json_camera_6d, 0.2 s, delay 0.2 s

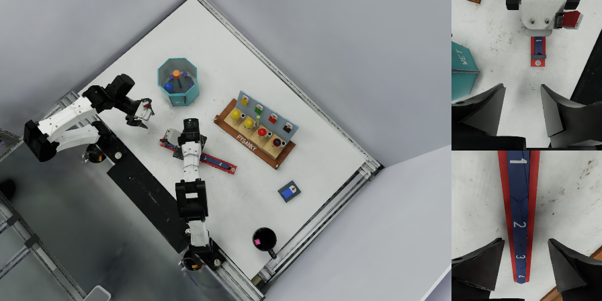R -125 6 1488, -20 11 97, 36 -91 18, 67. L -307 -122 1403, 71 42 56, -38 90 -20, 57. Camera 1487, 0 -22 -98
{"right": {"position": [-0.125, 0.006, 1.488], "rotation": [-0.911, -0.388, -0.139, 0.362, -0.915, 0.181], "gripper": 0.067}, "left": {"position": [-0.307, -0.122, 1.403], "rotation": [0.596, 0.067, -0.800, -0.376, 0.904, -0.205], "gripper": 0.057}}

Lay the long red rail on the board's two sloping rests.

{"right": {"position": [-0.127, 0.017, 1.501], "rotation": [-0.909, -0.399, -0.123, 0.369, -0.905, 0.210], "gripper": 0.067}, "left": {"position": [-0.307, -0.122, 1.403], "rotation": [0.596, 0.067, -0.800, -0.377, 0.904, -0.205], "gripper": 0.058}}
